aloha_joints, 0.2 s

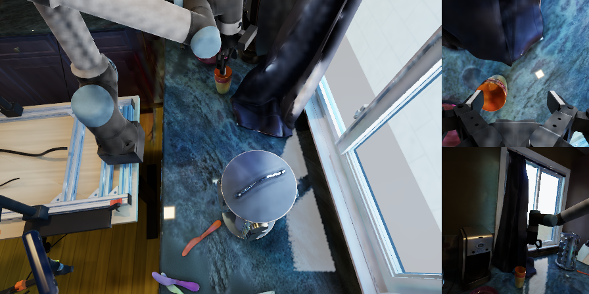R joints -172 -87 117 -121 -90 41, 438 200 236, 1 0 -100, -54 -84 -1, 85. Camera 365 -475 892, 3 45 -89, 100 -7 -1
[-2.995, -1.515, 2.047, -2.109, -1.569, 0.714, 1.00]

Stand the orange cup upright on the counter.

[-2.840, -1.365, 2.051, -2.252, -1.570, 0.827, 1.00]
